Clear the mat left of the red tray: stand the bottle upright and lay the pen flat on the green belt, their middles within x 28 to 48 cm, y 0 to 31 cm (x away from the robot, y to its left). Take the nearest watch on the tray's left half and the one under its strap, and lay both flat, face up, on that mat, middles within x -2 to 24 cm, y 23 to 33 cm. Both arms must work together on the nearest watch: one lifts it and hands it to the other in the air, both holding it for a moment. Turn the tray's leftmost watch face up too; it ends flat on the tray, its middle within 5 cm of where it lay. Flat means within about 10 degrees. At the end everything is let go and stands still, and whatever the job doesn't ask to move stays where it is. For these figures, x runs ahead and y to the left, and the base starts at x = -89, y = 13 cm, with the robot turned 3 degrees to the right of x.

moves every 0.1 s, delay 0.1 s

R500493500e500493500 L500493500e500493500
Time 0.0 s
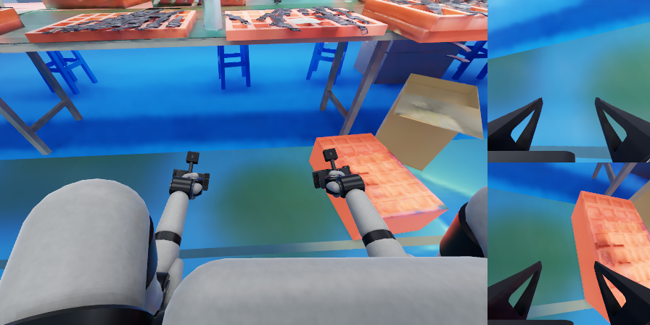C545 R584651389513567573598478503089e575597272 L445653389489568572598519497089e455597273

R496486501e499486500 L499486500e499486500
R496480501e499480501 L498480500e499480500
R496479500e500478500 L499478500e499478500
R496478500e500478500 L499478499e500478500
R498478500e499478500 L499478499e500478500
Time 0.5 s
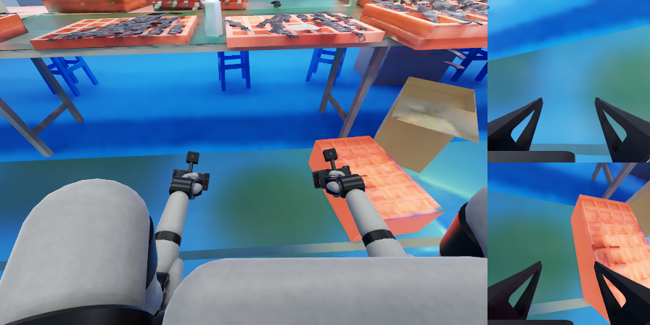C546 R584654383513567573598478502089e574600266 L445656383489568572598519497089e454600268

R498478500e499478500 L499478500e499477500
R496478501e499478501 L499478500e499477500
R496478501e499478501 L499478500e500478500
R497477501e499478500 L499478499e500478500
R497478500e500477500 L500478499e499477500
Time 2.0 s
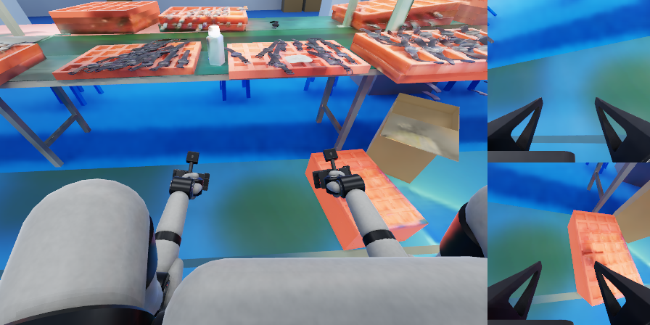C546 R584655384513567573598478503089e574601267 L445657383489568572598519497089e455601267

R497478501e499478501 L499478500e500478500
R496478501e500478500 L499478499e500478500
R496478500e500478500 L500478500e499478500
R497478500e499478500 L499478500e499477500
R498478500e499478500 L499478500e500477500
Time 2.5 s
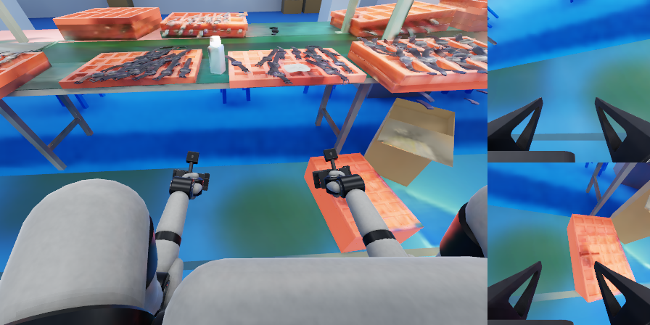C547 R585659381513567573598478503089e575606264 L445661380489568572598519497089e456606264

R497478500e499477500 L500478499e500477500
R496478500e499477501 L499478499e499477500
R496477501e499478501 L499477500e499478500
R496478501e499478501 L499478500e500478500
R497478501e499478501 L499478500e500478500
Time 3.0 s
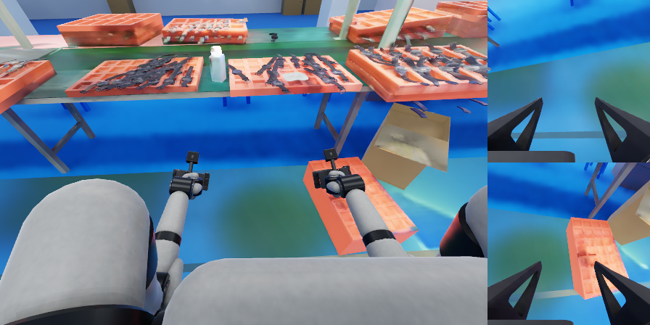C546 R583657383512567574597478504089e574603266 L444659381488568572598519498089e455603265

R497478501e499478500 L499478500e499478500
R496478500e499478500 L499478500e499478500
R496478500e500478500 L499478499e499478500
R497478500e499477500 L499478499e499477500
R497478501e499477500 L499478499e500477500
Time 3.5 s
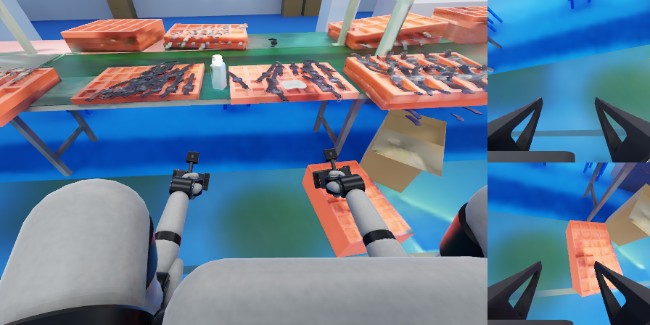C546 R586655385512567574597478504089e577601268 L447656383488568572598519498089e458601267

R496477501e499477501 L500477500e500477500
R497478501e499478500 L499478500e500478500
R497478500e500478500 L499479499e499478500
R496478500e499478500 L499478499e499478500
R497478500e499478500 L499478500e499477500
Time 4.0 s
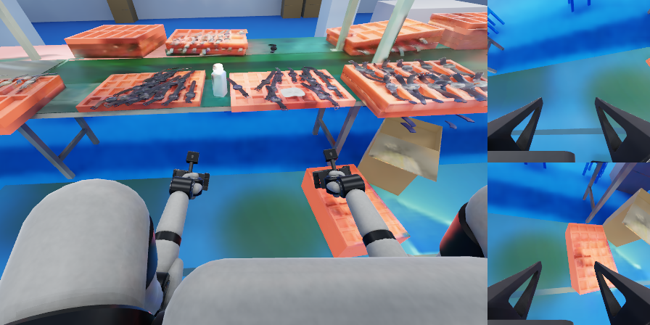C546 R583655385513567573597478503089e573602268 L443657384489568572598519498089e454602268

R497478501e499478501 L499478500e500477500
R497478501e499478501 L499478499e500478500
R496478501e499478500 L499478499e499478499
R496478500e500478500 L500478499e499477500
R497478500e500478500 L499478500e500477500
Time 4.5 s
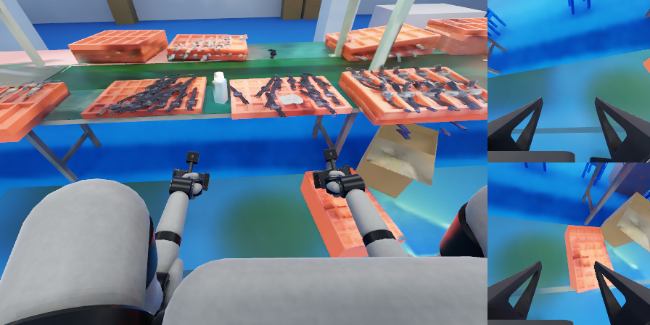C546 R584657383513567573597478503089e575603267 L445659383489568572598519498089e455603267

R497478500e499478500 L500477500e500477500
R497477501e499478500 L499478500e500477500
R496477501e499478501 L499478499e499477500
R497478501e500478500 L499478499e499477500
R497478500e500478500 L499478500e500478500
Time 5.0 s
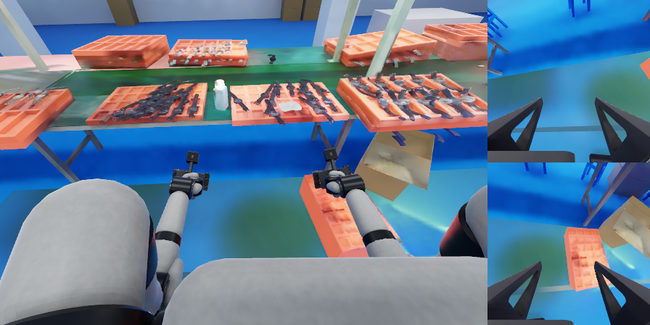C546 R582653381513567573598478502089e572599264 L443655381489568572598519497089e452599265

R497478500e499478500 L500478500e500478500
R497478500e499478500 L500478499e500477500
R496477501e499477501 L499478499e499477500
R496477501e499478501 L499478500e499477500
R497477501e499478501 L499478500e500478500
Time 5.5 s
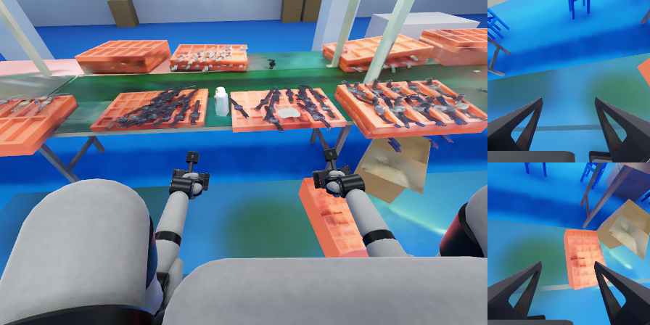C546 R582652381513567573597478503089e573598265 L443654381489568572598519497089e453598265

R497478500e499478500 L500478500e500478500
R496484500e499484500 L499484499e499483500
R496491501e499490501 L499491499e499490500
R497496501e499496501 L500496500e500496500
R497498500e499497501 L500498500e500497500
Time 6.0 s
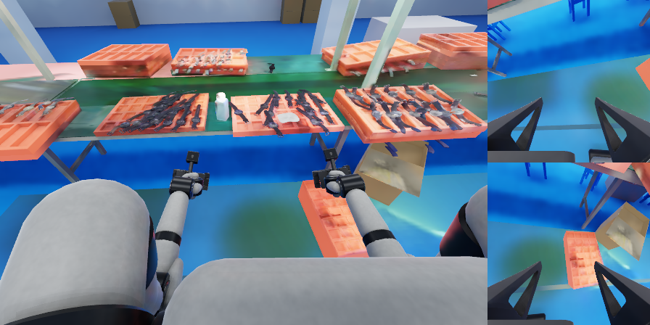C546 R587659385512566574597478504089e578605268 L448661383488568572598519498089e459605267

R496499500e499498500 Le500497500
R497499500e499497501 Le500498500
R498498500
R499499500
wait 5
R499492500e500492500 L500492500e500492500
R499484500e500484500 L500484500e500485500
R500480500e500479500 L500479500e500479500
R500478500e500478500 L500478500e500478500
R500477500e500478500 L500478500e500478500
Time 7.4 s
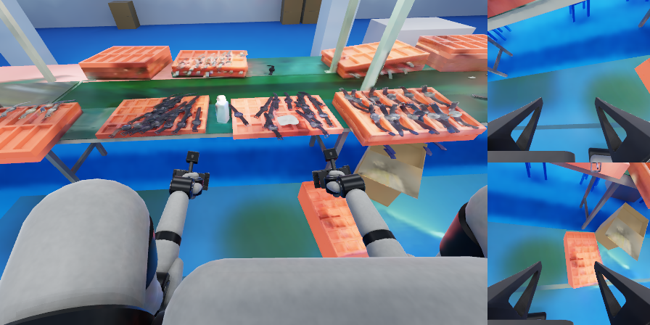C545 R582654384513567573598478503089e572600267 L443656383489568572598519497089e453600268

R500478500e500478500 L500478500e500478500
R500478500e500478500 L500478500e500477500
R500478500e500477500 L500478500e500477500
R500477500e500478500 L500478500e500477500
R500477500e500478500 L500478500e500478500
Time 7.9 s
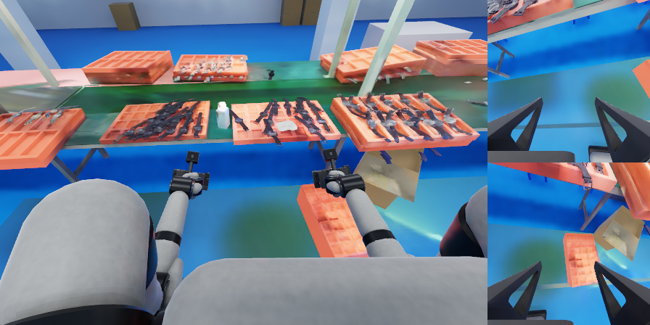C545 R584652383512567574598478503089e576599266 L445654382489568572598519498089e456599266

R500478500e500478500 L500478500e500478500
R500477500e500478500 L500478500e500478500
R500477500e500478500 L500478500e500478500
R500478500e500477500 L500478500e500477500
R500477501e500477500 L500478500e500477500
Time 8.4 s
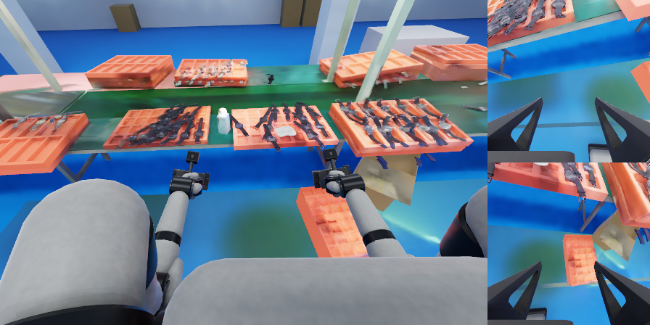C545 R584656384513567573598478502089e574603267 L445658383489568572598519497089e455603268

R500481501e500482500 L500482500e500482500
R500489500e500489500 L500489500e500489500
R500495500e500494500 L501496500e501494500
R500498500e499496500 Le501496500
Re499496500 Le501496500
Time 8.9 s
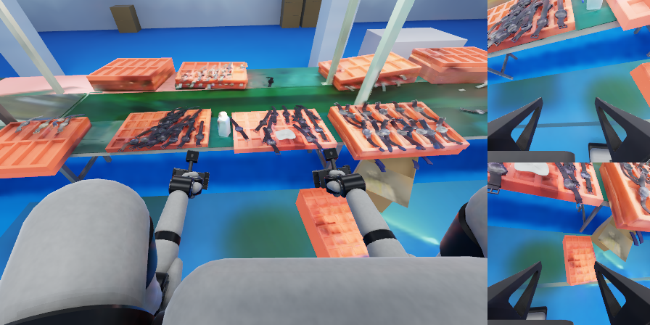C546 R584658381513567573598479503089e575605263 L445659380489568572598519497089e455605264

Re499496500 Le501496500
hold
R500498500
hold
R500498500
R500498500
R500498500
hold
hold
R501498500
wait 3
R491495490498499502500 L512491494499502499500
R482491481496499503500 L523484488498503497500
R476492477495498504500 L529479488499504496500
R477496474495498504500 L527482486499504497500
R479494474495498504500 L527482485498504497500
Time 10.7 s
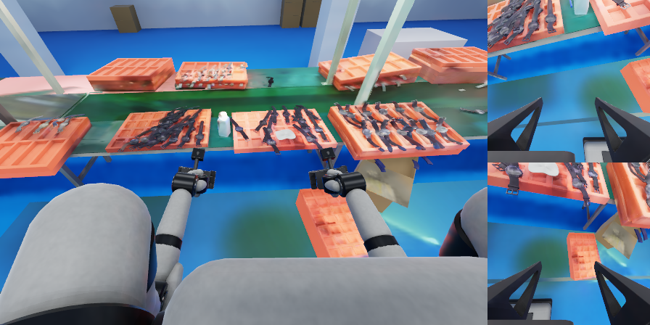C546 R577654374509571570598482506089e575606259 L454653376495570571599515492089e455606260

R478493475495499504500e490506483 L528482485498504497500
R478493476495499503500e487506485 L527480486499504497500e508504490
R476493476495498504500 L527481486499504496500e510504491
R476493476495498505500 L528482486498504496500
R477492477495498505500 L530480487498504496500
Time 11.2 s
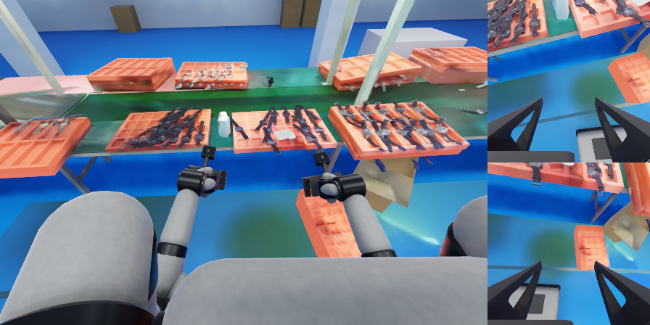C546 R567650362503577564599488509089e572609251 L468645368504573568598509485089e457608255

R476492476495498505500 L528479488499503496500
R478492478496499504500 L526481488499503497500
R486495486497499502500 L517488492499502498500
R488497489497499502500 L513489494500502498500
R490495489498500502500e490501494 L512488494500502498500
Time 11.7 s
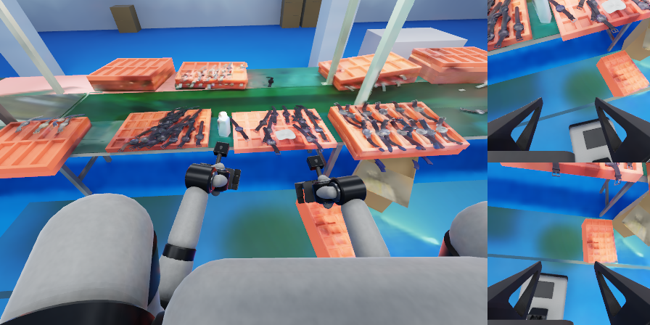C546 R557647352497581558599494513089e569611246 L480638363511575565598504479089e459609254

R487495489498499503500e489502494 L514488494
R490497491498499503500 L511491496500501498500
R493497493 L509492496
R494497494499500501500 L507492497
R494498494 L507493497500501499500
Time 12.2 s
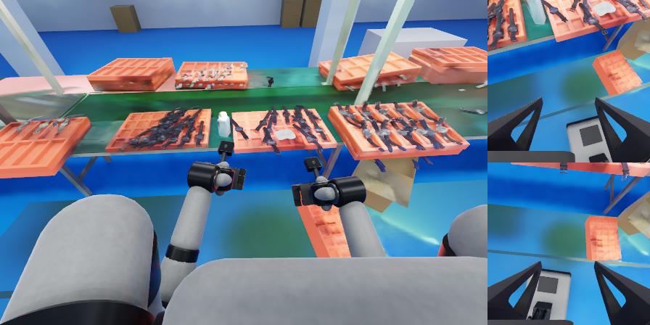C546 R552645348494583556599498514089e566612244 L485634360514575565597502476089e461609254

R496497495499500501500 L506494498
R496497495 L506493498500501498500
R496498496499500501500 L507492498
R496499497 L504493500
R499499499 L502496500
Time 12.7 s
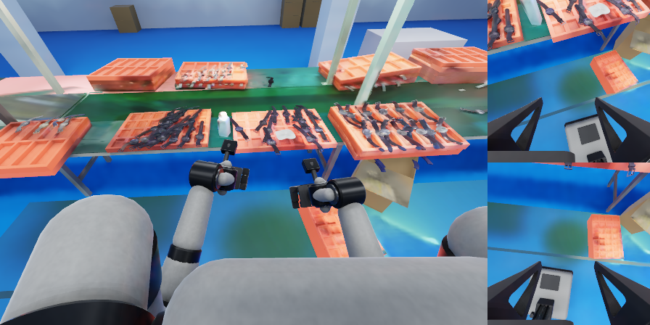C546 R550644345492584554599499515089e565612243 L488633359516575564597500475089e462610254

L500497500
L500497500
L500497500
L500497501
L500497501
L500497501
L499498500
L499498500
hold
R500498501
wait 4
B505500501
B510501501
B515501501
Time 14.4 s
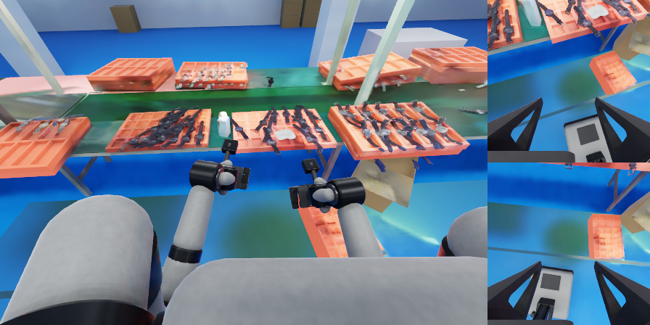C546 R550644345492584554599500515089e565612244 L489632359517575564597500475089e462610254

B518501501
B519501501
B519501502
B519501502
B519501501
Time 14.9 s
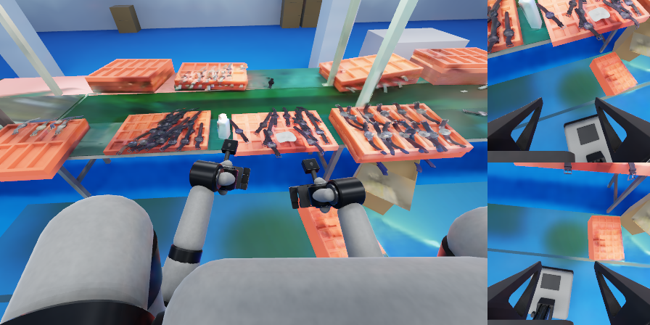C546 R551644346492584554599500515089e566611244 L489631359516575564597500475089e464609254

B520501502
B520502502
B520502502
B519502502
B519502502
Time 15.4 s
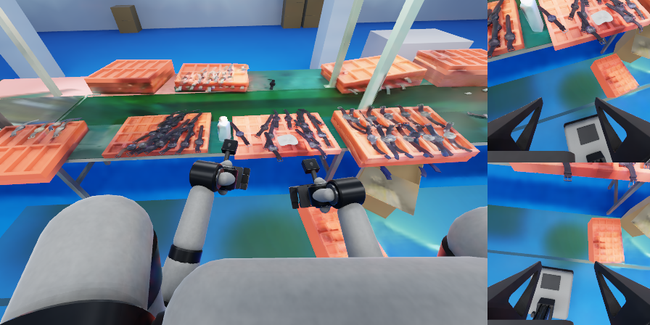C546 R547644349492584554599500515089e562611248 L485631362516575564597500476089e460609257

B519501502
B519501502
B519501502
B519502502
B519502501
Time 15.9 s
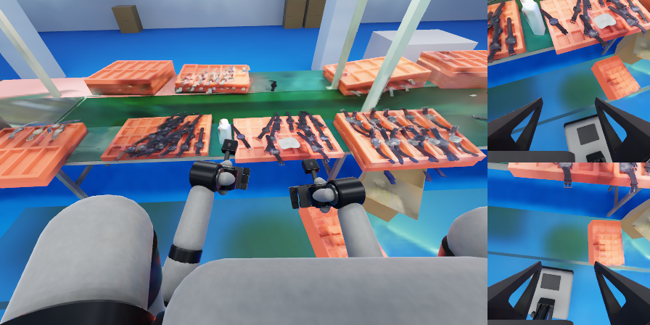C545 R544640350492584554599500515089e559608248 L483628364517575564597500475089e456605259

B520502501
B520502502
B520501502
B519501502
B519501502
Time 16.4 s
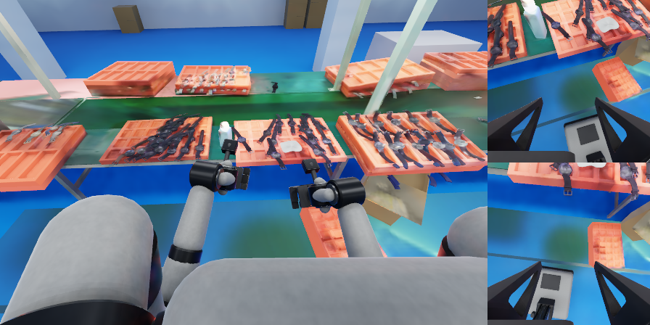C546 R548644349492584554599500516089e563611248 L486631362516575564597500476089e461609257

B519502502
B519502502
B519502502
B519502502
B519501502
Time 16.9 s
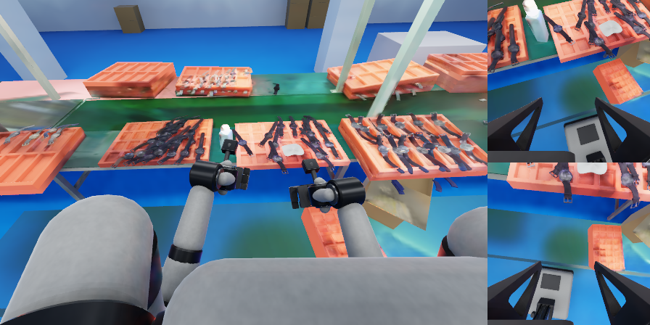C545 R551638348491584554599500517089e568606247 L489626360515575564597500477089e465604255

B520501502
B520501502
B520502502
B519502502
B519502502
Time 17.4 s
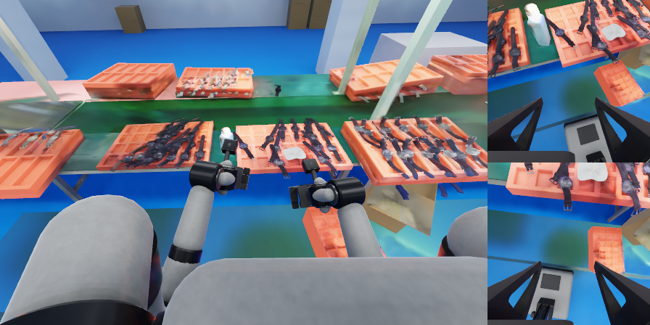C545 R548643349491584554599500516089e564610247 L486630362516575564597500476089e461608256

B519502502
B519501502
B520501501
B520501501
B520502502
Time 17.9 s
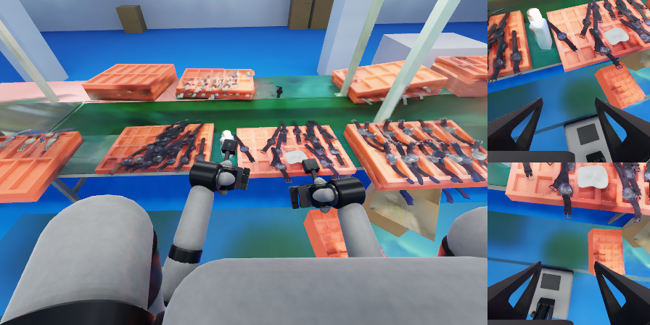C546 R548644349492584554599500515089e563612247 L487632362517575564597500475089e460609257

B519502502
B519502502
B519502502
B519502502
B519501502
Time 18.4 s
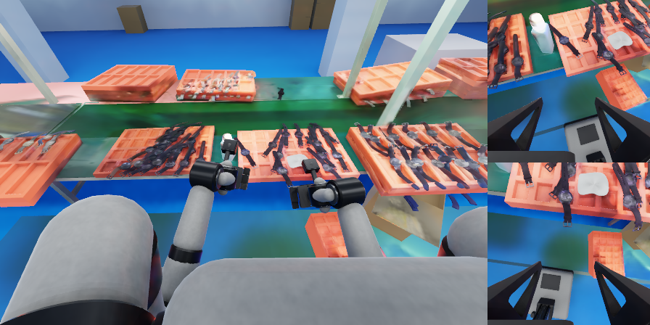C545 R547644346492584554599500515089e562612244 L486631359517575564597500475089e460609254

B519501502
B519501502
B520502502
B520502502
B520502502
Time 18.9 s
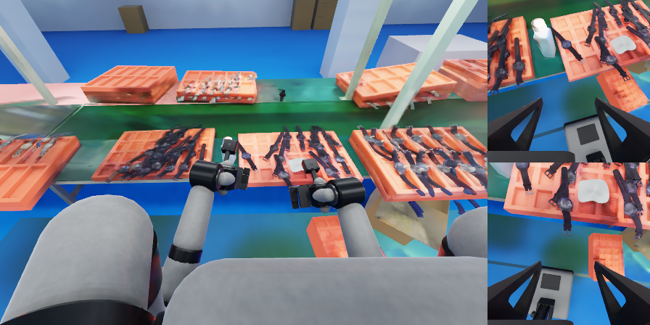C546 R551640349492584554599500515089e566608247 L490628362517575564597500475089e464606257

B519502502
B519501502
B519501502
B519501502
B519502502
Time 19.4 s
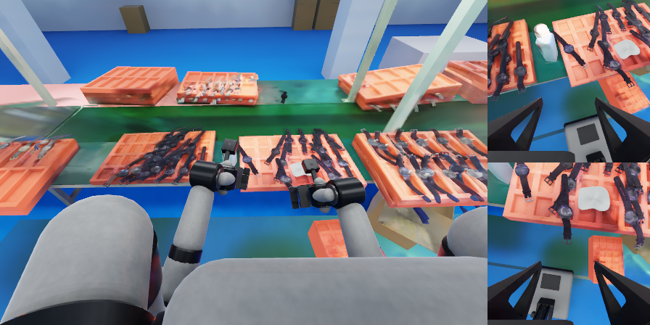C545 R550642349491584554599500516089e566610248 L489629362516575564597500476089e463607257

B519502502
B520502501
B520502501
B520501502
B519501502
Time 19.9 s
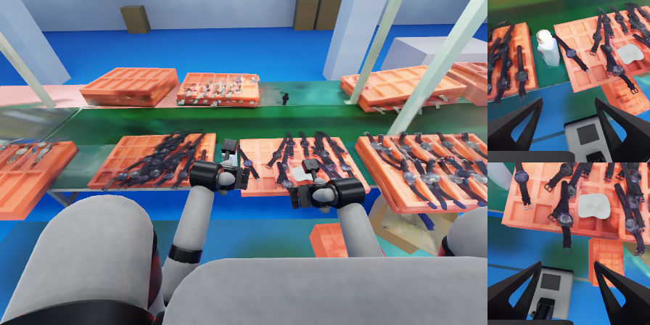C545 R550641349492584554599500515089e565609247 L489629363517575564597500475089e462606258

B519501502
B519502502
B519502502
B520502502
B520502502
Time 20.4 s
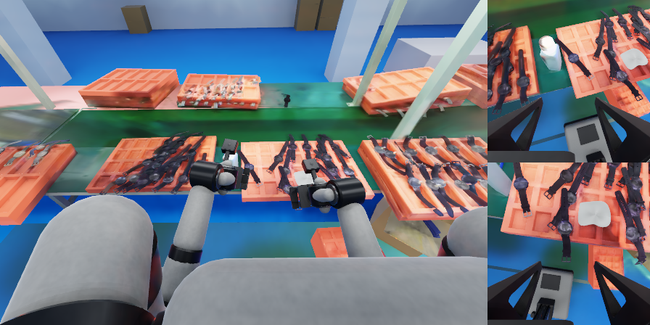C546 R552642349492584554599500515089e566610247 L490630362517575564597500475089e464607257

B520501502
B519501502
B519501502
B519502502
B519502502
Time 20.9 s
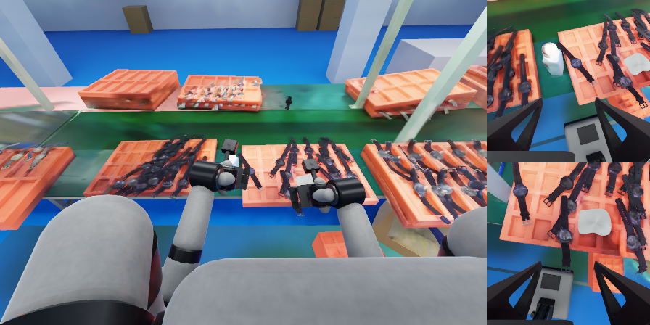C545 R550642355493584554599500514089e564609253 L489629369517575564597500474089e462607264

B519502502
B519501502
B519501502
B520501502
B520502501
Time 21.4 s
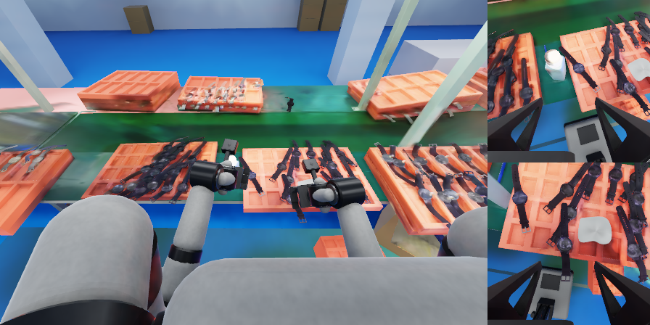C546 R551642348493584554599500514089e565610246 L489630362517575564597500474089e462607257

B520502501
B520502502
B519502502
B519501502
B519501502
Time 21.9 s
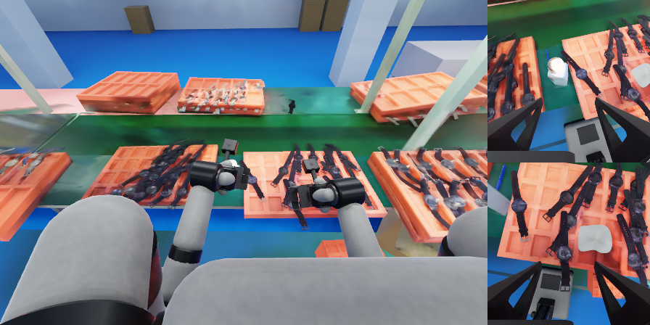C546 R549642350492584554599500515089e564610248 L488629363517575564597500475089e461607258

B519501502
B519502502
B519502502
B519502502
B520501502
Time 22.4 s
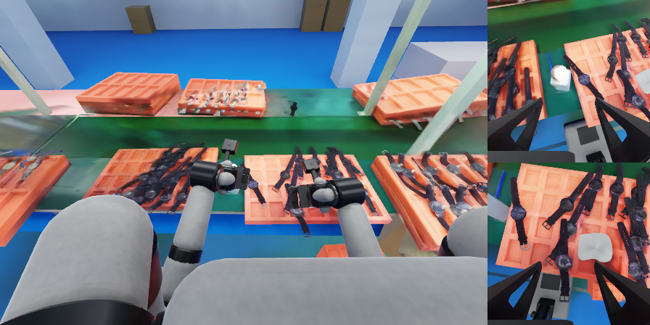C546 R544646349491584554599500516089e560613248 L482633362516575564597500476089e457611256

B520501502
B520501502
B520502502
B519502502
B514502501
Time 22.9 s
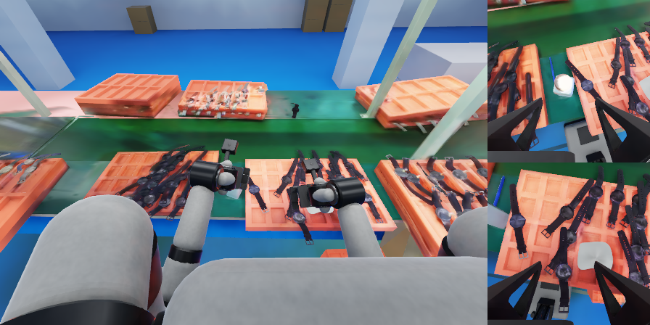C546 R547639351492584554599500514089e562607249 L486627364517575564597500475089e459605259

B509501500
hold
hold
hold
hold
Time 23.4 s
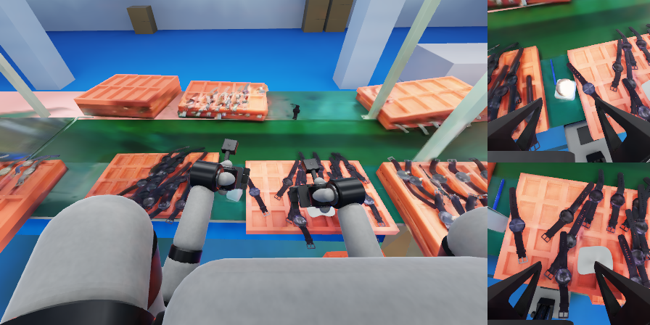C545 R550642348492584554599500515089e565610246 L489630361517575564597500475089e462607256

L500510507499507501500
L500520514498513501500
L498529516498512502500
L499530515499508501500
L502526510499506500500
L502522506499503500500
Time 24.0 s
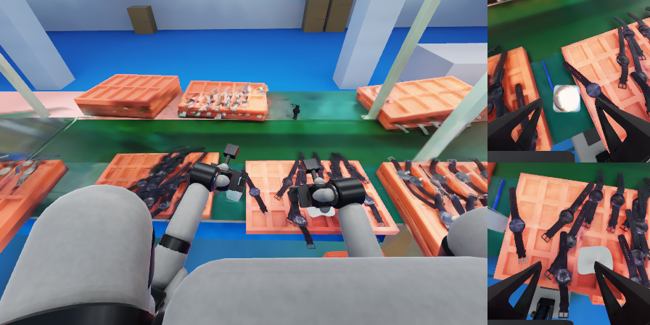C545 R550642348492584554599500515089e565610246 L489642367526576559592499461089e454603261

L501521507
L501514504500501501460
L502504500500501500460
L502496501501501500468
L501496501501500500488
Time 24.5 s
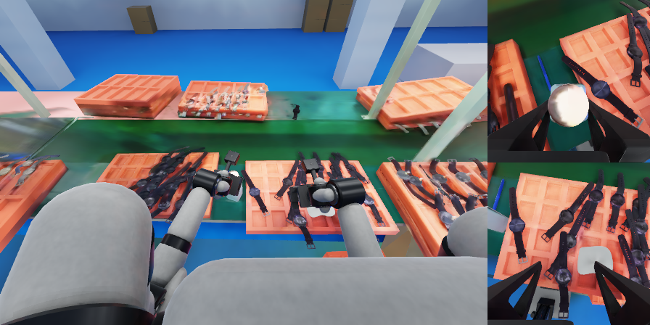C545 R550642348492584554599500515089e565610246 L489650368526577558591500459054e454603262

L502497501501500500489
L501497501501500500489
L501497501500500500489
L501482501
L501467501
L501457504
L499459503
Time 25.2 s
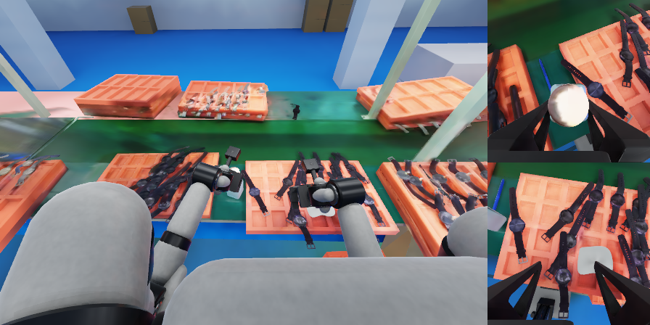C545 R550642348492584554599500515089e565610246 L490642368526577558591500459053e454602263

L498477501
L499492501
hold
L499501499
hold
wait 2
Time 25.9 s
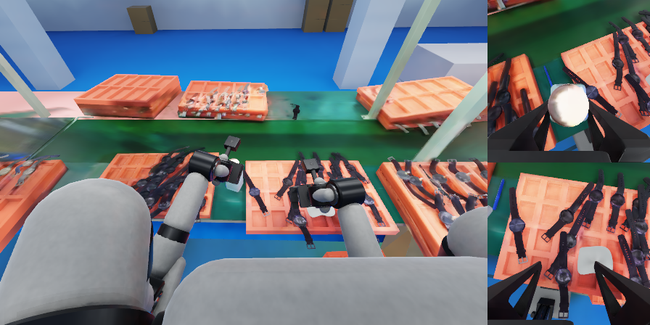C545 R550642348492584554599500515089e565610246 L489634369526577558591500459053e453601265

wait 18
B506502500
B511502500
B516503500
B518503500
B519503500
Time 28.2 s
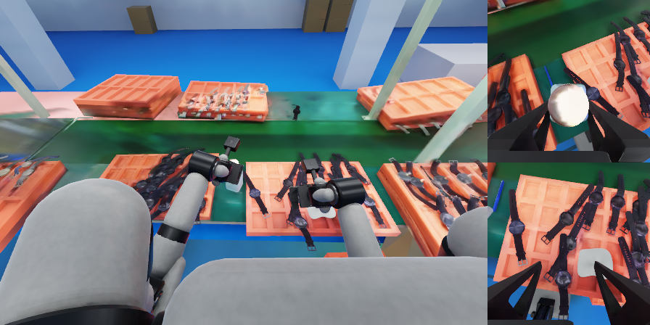C546 R550644350491584554599500517089e567612248 L489636369525577558592500461053e454604265

B519503500
B519503500
B519503500
B519503500
B519503500
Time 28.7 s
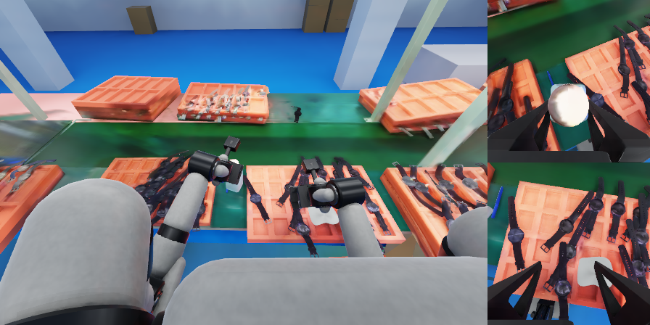C545 R548644348492584554599500515089e563612246 L487636370526577558591500459053e451603266

B519503500
B519503500
B519503500
B519503500
B519503500
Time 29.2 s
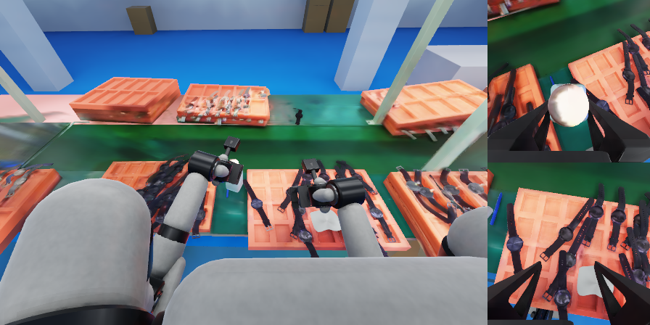C546 R550643348492584554599500514089e564611246 L489636369527577558591500458053e452603266

B518503500
B518503500
B518503500
B519503500
B519503500
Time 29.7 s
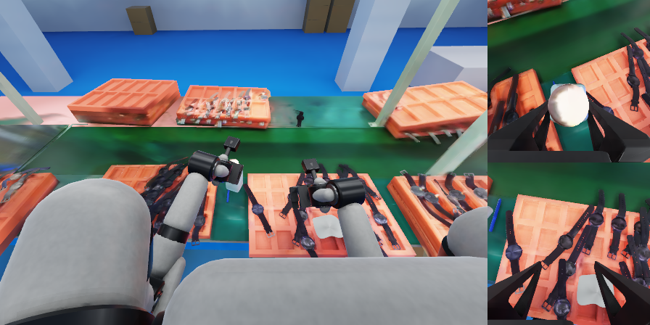C546 R550644348492584554599500515089e565611246 L490636369526577558591500459053e453603265

B519503500
B519503500
B519503500
B519503501
B519503500
